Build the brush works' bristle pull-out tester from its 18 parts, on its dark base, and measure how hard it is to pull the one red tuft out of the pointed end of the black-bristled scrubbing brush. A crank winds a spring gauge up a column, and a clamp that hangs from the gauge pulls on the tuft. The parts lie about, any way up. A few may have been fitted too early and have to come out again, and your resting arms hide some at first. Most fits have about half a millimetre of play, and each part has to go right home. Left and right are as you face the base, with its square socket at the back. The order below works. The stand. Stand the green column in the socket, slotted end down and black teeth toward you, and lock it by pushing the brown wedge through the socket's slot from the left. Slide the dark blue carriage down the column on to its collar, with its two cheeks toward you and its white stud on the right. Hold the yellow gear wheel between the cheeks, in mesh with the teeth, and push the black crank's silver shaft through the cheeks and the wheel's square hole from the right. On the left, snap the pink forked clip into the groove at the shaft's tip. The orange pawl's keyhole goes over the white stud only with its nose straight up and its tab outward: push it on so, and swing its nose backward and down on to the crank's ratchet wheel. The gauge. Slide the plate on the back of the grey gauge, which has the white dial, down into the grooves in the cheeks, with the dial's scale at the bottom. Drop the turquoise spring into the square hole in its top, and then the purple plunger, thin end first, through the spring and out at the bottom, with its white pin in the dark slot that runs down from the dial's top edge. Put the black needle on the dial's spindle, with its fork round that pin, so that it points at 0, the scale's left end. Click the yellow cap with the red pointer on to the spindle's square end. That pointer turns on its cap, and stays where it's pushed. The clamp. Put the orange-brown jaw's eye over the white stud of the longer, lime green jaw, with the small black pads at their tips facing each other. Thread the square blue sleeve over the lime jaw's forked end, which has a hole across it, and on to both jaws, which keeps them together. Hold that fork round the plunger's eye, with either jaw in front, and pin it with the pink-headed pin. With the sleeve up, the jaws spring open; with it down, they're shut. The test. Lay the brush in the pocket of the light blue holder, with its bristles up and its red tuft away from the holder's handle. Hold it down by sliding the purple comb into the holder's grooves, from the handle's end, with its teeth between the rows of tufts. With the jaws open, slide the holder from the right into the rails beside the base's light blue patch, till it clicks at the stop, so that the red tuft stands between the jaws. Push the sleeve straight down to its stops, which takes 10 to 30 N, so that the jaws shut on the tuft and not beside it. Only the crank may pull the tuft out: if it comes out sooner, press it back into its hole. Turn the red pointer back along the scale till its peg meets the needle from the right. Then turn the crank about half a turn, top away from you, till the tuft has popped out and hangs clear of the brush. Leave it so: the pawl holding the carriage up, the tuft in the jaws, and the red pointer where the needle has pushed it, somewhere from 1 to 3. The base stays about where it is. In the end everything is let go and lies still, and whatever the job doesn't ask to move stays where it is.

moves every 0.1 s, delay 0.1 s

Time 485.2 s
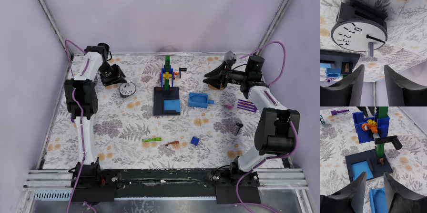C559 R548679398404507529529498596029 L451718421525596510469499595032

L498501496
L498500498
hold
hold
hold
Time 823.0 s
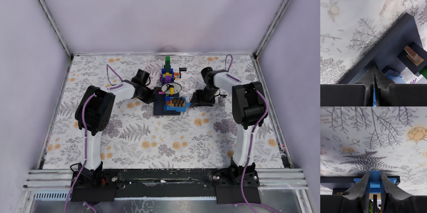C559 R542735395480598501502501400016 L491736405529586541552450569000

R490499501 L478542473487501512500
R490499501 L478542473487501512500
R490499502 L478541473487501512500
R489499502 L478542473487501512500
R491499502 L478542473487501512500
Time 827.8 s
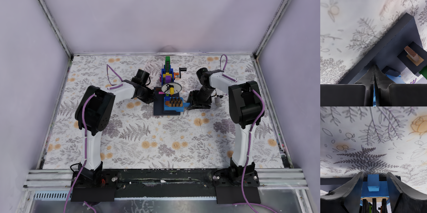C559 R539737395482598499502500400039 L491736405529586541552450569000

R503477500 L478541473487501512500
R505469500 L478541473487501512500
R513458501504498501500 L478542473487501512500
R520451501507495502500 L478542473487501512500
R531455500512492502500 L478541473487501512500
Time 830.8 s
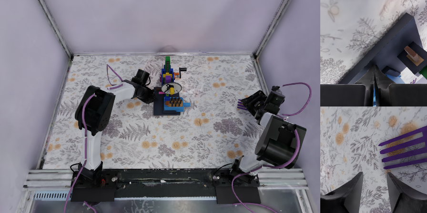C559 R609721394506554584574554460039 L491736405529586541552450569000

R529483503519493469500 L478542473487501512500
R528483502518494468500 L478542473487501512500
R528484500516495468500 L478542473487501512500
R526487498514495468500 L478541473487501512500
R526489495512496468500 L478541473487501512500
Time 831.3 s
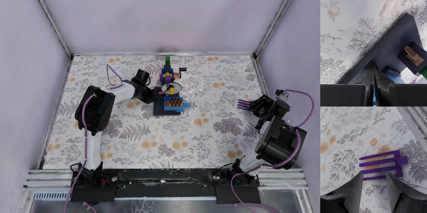C559 R619719391518537591589534469039 L491736405529586541552450569000

R523495492510497468500 L478542473487501512500
R520497490509498467500 L478541473487501512500
R512502493506497473500 L478542473487501512500
R506503496505497478500 L478542473487501512500
R504499499504498483500 L478542473487501512500
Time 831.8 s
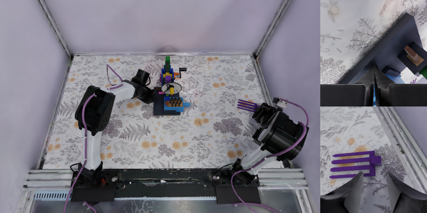C559 R626724385526527593595510470039 L491736405529586541552450569000

R502499500504499487500 L478542473487501512500
R501499500503499490500 L478541473487501512500
R500500501502499492500 L478542473487501512500
R499502500501499494500 L478541473487501512500
R497503501501499495500 L478541473487501512500
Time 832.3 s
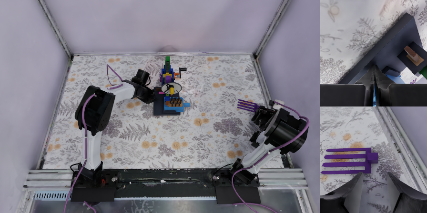C559 R626726384527524593596501472039 L491736405529586541552450569000

R497506500500499497500 L478542473487501512500
R497505500 L478542473487501512500
R497502501501499497500 L478541473487501512500
R497499502502499497500 L478542473487501512500
R498499502502499497500 L478541473487501512500
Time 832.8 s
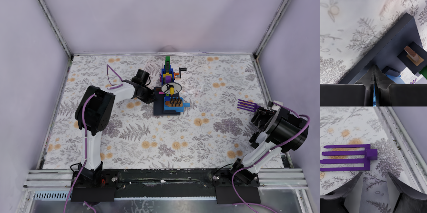C559 R626728383528525593596501471039 L491736405529586541552450569000

R497499502502499497500 L478541473487501512500
R497499502501499497500 L478542473487501512500
R498498502501499497500 L478542473487501512500
R499496502501499497500 L478542473487501512500
R501497501 L478542473487501512500
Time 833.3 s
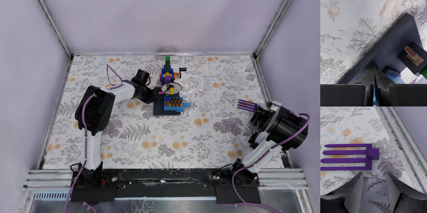C559 R625729384527524593596499472039 L491736405529586541552450569000

L478542473487501512500
L478541473487501512500
L478541473487501512500
L478541473487501512500
L478542473487501512500
L478542473487501512500
L478541473487501512500
L478541473487501512500
L478541473487501512500
L478542473487501512500
L478542473487501512500
L478541473487501512500
R501505508500500502500 L478542473487501512500
R503509515 L478541473487501512500
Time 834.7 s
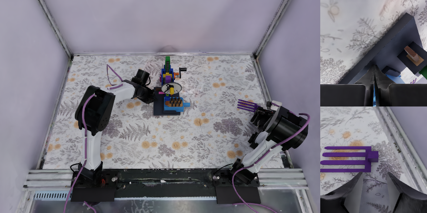C559 R626728384528523593596498472039 L491736405529586541552450569000

R505509520 L478541473487501512500
R509499522503501500500 L478542473487501512500
R511490522506502498500 L478542473487501512500
R510490519506502499500 L478541473487501512500
R509492518505502499500 L478541473487501512500
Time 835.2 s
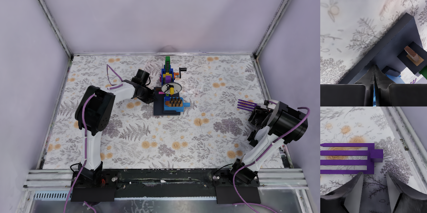C559 R625734388526527593596499473039 L491736405529586541552450569000

R509492517505502500500 L478541473487501512500
R509493516504501500500 L478541473487501512500
R508494515504501500500 L478541473487501512500
R508494514503501500500 L478542473487501512500
R506495512503501500500 L478542473487501512500
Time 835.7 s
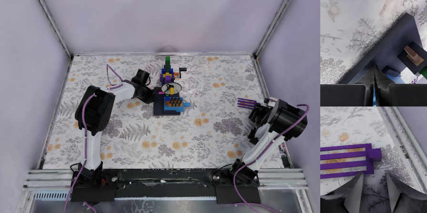C559 R627734392526525593596499473039 L491736405529586541552450569000

R505495510503501500500 L478541473487501512500
R505495508 L478542473487501512500
R504495507 L478541473487501512500
R504495507 L478541473487501512500
R504495507 L478542473487501512500
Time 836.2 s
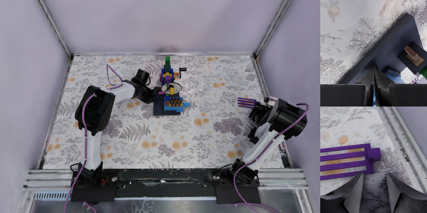C559 R627734393527525593596499473039 L491736405529586541552450569000

R504495506 L478542473487501512500
R503495504 L478541473487501512500
R502496502 L478542473487501512500
R501498501 L478541473487501512500
L478541473487501512500
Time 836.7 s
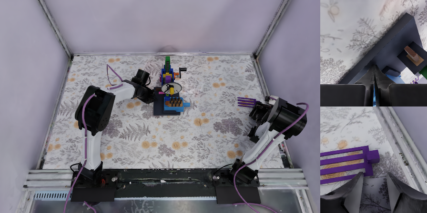C559 R628733394527523593596499472039 L491736405529586541552450569000

L478541473487501512500
R500498500 L478541473487501512500
R500497500 L478542473487501512500
R500497500 L478541473487501512500
R500498500 L478542473487501512500
R500498500 L478541473487501512500
R500498500 L478542473487501512500
R500498500 L478541473487501512500
R500498500 L478541473487501512500
R500498500 L478542473487501512500
R500498500 L478542473487501512500
R500498500 L478542473487501512500
L478541473487501512500
L478542473487501512500
L478541473487501512500
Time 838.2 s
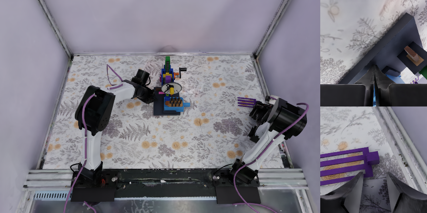C559 R628733394527523593596500472039 L491736405529586541552450569000

L478541473487501512500
L478541473487501512500
R500500500500500500470 L478542473487501512500
R500500500500500500470 L478541473487501512500
R500500500500500500479 L478541473487501512500
L478541473487501512500
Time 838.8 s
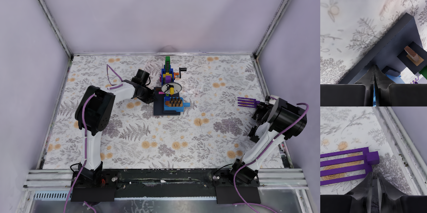C559 R628733394527523593596500472009 L491736405529586541552450569000

L478542473487501512500
L478542473487501512500
L478541473487501512500
L478542473487501512500
L478542473487501512500
L478541473487501512500
L478542473487501512500
L478542473487501512500
L478541473487501512500
L478541473487501512500
L478542473487501512500
R500500500500500500537 L478542473487501512500
R500500500500500500537 L478541473487501512500
R497497491500500500526 L478542473487501512500
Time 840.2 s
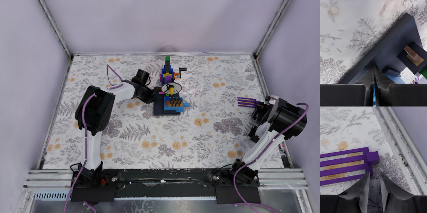C559 R628733394527523593596500472031 L491736405529586541552450569000

R495495485 L478541473487501512500
R494495482 L478542473487501512500
R493497481 L478542473487501512500
R495500482 L478542473487501512500
R495501482 L478542473487501512500
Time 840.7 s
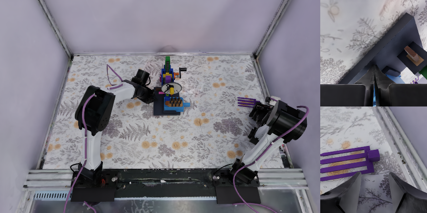C559 R627729391528521593596499471045 L491736405529586541552450569000

R494502484 L478541473487501512500
R494502485 L478541473487501512500
R493503486498498501500 L478541473487501512500
R493504486497498501500 L478541473487501512500
R493505488497498501500 L478541473487501512500
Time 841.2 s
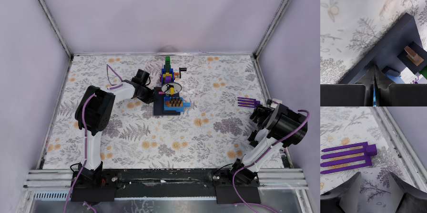C559 R627727387530521593595499470045 L491736405529586541552450569000

R494506490497498501500 L478541473487501512500
R495508492497498501500 L478541473487501512500
R495509493497498501500 L478541473487501512500
R496509493497498501500 L478542473487501512500
R496508493498498501500 L478542473487501512500
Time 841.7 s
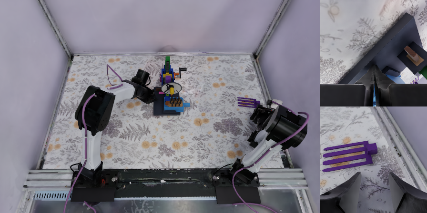C559 R626727386529521593595499470045 L491736405529586541552450569000

R496507494498498501500 L478541473487501512500
R497505497 L478541473487501512500
R498503500 L478541473487501512500
R499502500 L478542473487501512500
R500502500 L478542473487501512500
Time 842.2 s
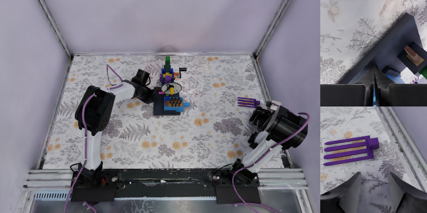C559 R625728384527523593596499472045 L491736405529586541552450569000

R500502500 L478542473487501512500
R501502500 L478542473487501512500
L478541473487501512500
L478541473487501512500
L478542473487501512500
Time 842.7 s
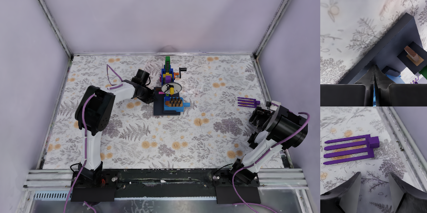C559 R625729384527523593596500472045 L491736405529586541552450569000

L478542473487501512500
L478542473487501512500
R504494505500495499500 L478541473487501512500
R507490509500490499500 L478541473487501512500
R510485514500486499500 L478542473487501512500
R510479519501483499500 L478542473487501512500
R504485526501485499494 L478542473487501512500
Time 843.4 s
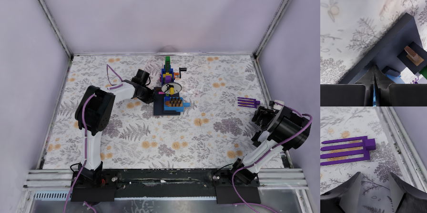C559 R628728386522524595597500478045 L491736405529586541552450569000

R499494531500489500494 L478541473487501512500
R495501524499493501500 L478542473487501512500
R495507523498496502500 L478542473487501512500
R497507521498498501500 L478542473487501512500
R500504523 L478541473487501512500
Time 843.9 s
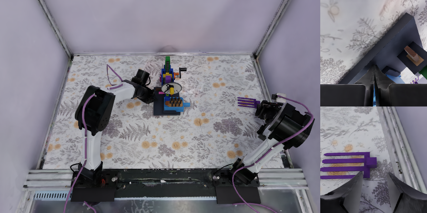C559 R630726394512523597599499488040 L491736405529586541552450569000

R501502518 L478542473487501512500
R503501515 L478542473487501512500
R504501513 L478541473487501512500
R504501515 L478541473487501512500
R503501515 L478541473487501512500
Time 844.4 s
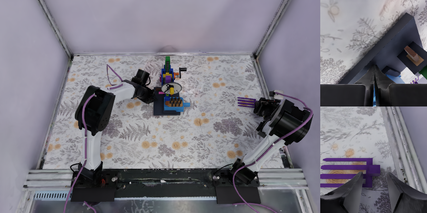C559 R629728398510524597599499490040 L491736405529586541552450569000

R503502512 L478542473487501512500
R503503509 L478541473487501512500
R503502507 L478541473487501512500
R503497508503501499500 L478541473487501512500
R503492508504501499500 L478542473487501512500
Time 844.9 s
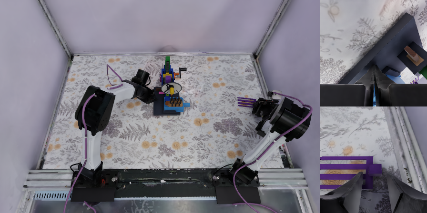C559 R629732400510526596599500490040 L491736405529586541552450569000

R504490508504501498500 L478541473487501512500
R503490508503501499500 L478542473487501512500
R503491508503501499500 L478542473487501512500
R502492507 L478541473487501512500
R502494505 L478541473487501512500
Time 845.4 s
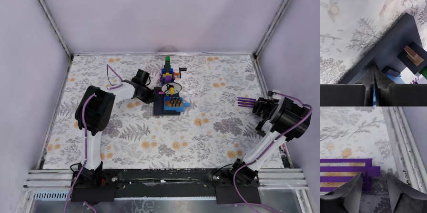C559 R630731401510524596599499489040 L491736405529586541552450569000

R501497502 L478542473487501512500
L478542473487501512500
L478541473487501512500
L478541473487501512500
L478541473487501512500
